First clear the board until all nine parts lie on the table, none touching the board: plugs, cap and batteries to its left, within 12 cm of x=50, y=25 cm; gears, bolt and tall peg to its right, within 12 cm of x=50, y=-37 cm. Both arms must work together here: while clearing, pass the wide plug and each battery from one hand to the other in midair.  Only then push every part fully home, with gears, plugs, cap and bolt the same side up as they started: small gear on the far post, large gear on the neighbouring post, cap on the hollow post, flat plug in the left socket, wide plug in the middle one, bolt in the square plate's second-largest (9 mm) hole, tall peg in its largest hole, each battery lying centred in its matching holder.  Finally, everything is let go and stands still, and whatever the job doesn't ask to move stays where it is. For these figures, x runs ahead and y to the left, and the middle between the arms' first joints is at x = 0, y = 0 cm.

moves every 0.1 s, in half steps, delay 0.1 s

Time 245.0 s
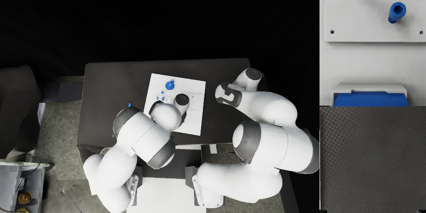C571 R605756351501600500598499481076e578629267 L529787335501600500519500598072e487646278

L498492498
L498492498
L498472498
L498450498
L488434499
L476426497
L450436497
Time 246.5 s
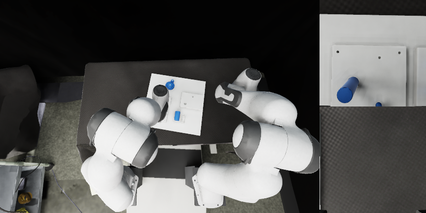C571 R605757351501600500598499481076e578629267 L499777343501600499518500598072e471637277

L349498515
L351498515
L351498517
L359498516
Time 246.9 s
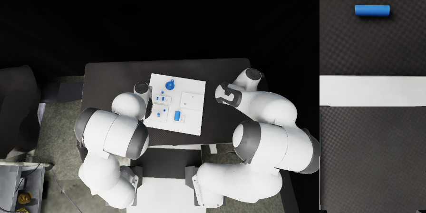C571 R605757351501600500598499481076e578629267 L476778347500600499519500598072e464636280

L369498516
L397498510
L422500505
L458500502
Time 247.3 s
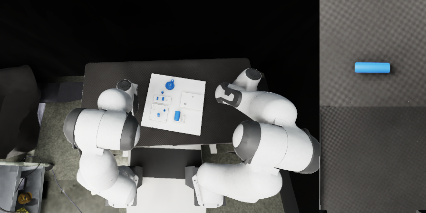C571 R605757351501600500598499481076e578629267 L456778351501600500519500598072e457636283

L482500499
L496500498
hold
hold
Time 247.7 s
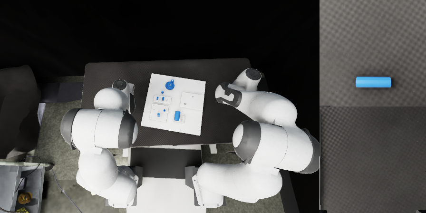C571 R605757351501600500598499481076e578629267 L452778351501600500519500598072e455636283

hold
hold
hold
hold
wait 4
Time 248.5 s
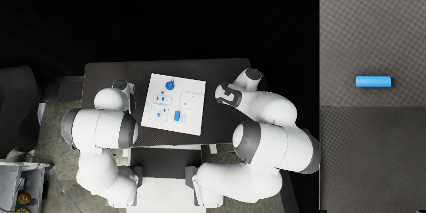C571 R605757351501600500598499481076e578629267 L453778351501600500519500598072e456636283

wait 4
L498522502
L496538502
L494548504
L494556504
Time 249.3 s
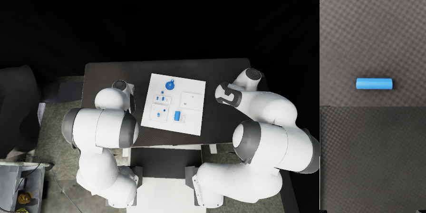C571 R605757352501600500598499481076e578629267 L452779351501600500519499598072e456637284

L496554508
L497548512
L499542516
L501536518
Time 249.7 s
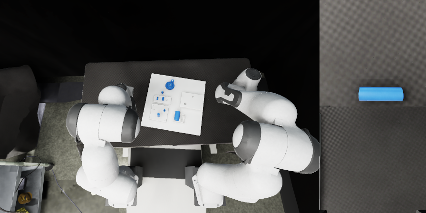C571 R605757352501600500598499481076e578629267 L451785350500600500519500598072e457640289

L503530518
L503528516
L503530516
L503530516
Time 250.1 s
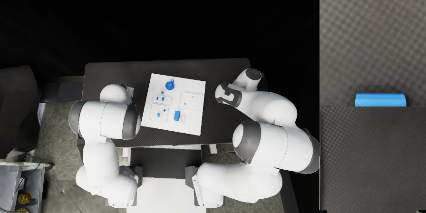C571 R605757352501600500598499481076e578629267 L450788350500600500519500598072e457642292

L503526514
L503522514
L505516514
L505514514
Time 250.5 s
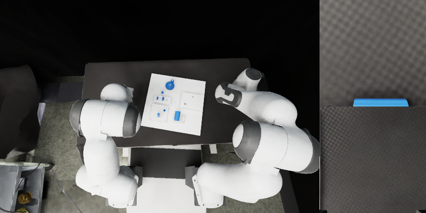C571 R605757352501600500598499481076e578629267 L450790350499600500519500598072e457643293

L505512514
L505512512
L503512510
L502510508
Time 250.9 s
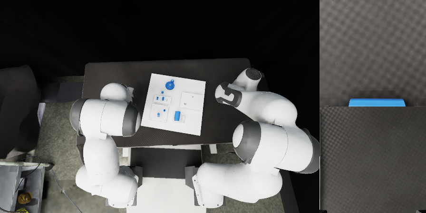C571 R605757352501600500598499481076e578629267 L450791351500600500519500598072e456644294

L502506504
hold
hold
hold
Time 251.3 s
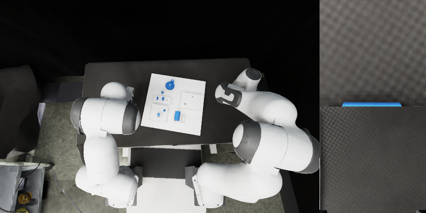C571 R605757352501600500598499481076e578629267 L450792352501600500519500598072e456645296

L500496498
L500496498
L500496498
L500496498
L500496498
L500496498
L500496498
L500496498
L500496498
L500496498
L500496498
L500498498
L500498496
L498500496
L498500496
L500500496
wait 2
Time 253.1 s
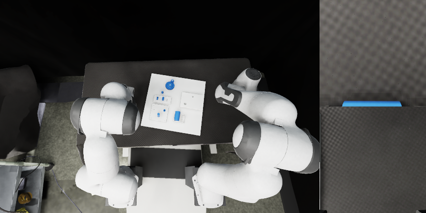C571 R605757352501600500598499481076e578629267 L451792352501600500519500598072e456645295

L500498500500500500460
L500500500500500500460
L500500500500500500460
L500500500500500500460
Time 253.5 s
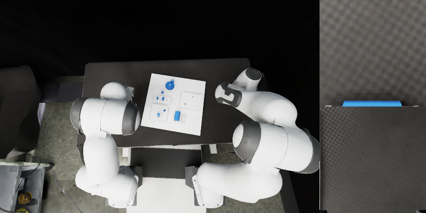C571 R605757352501600500598499481076e578629267 L451792352501600500519500598049e456645295

L500500500500500500460
L500500500500500500460
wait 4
L500484500
L500468500
L500438500
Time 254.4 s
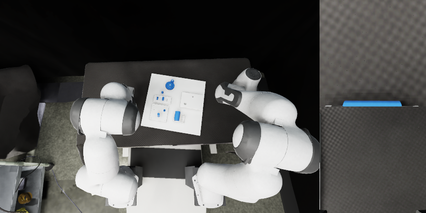C571 R605757352501600500598499481076e578629267 L451791352501600500519500598049e456644294

L502414498
L514408493
L527410488
L549432479
